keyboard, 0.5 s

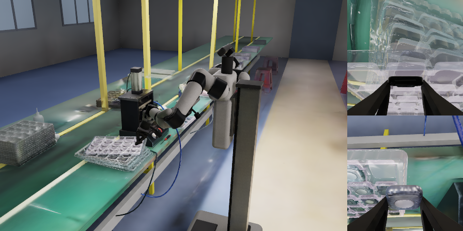R 60 795 2105, -40 90 16, -41 -2 -91, 38. L -202 764 1667, -39 92 1, -3 0 -100, 38. Camera 867, 0 34 94, 100 0 0

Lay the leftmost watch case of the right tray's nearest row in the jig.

R> a49 r52 s101 i3 j7 x6 L> a6 f1 z13
